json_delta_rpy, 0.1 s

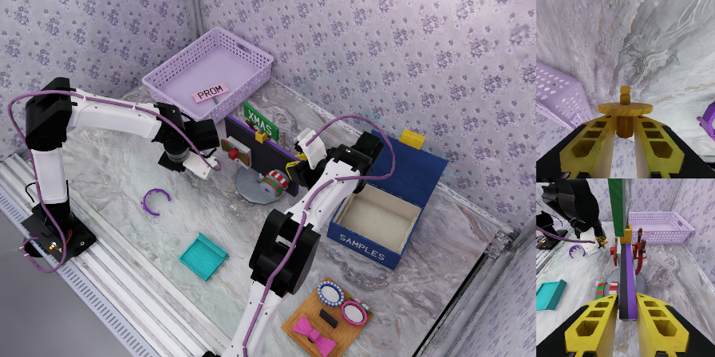R 450 -91 177, -1 88 -48, 100 1 1, 19. L 323 200 66, 24 39 -89, -91 -23 -34, 18. Camera -68 -481 1057, 42 38 -82, 67 -74 -1

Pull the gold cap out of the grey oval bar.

{"right": {"grip": 0.20}, "left": {"position": {"x": -0.5, "y": 0.1, "z": -3.7}, "rotation": {"roll": 0.1, "pitch": 0.1, "yaw": 0.0}, "grip": 0.00}}
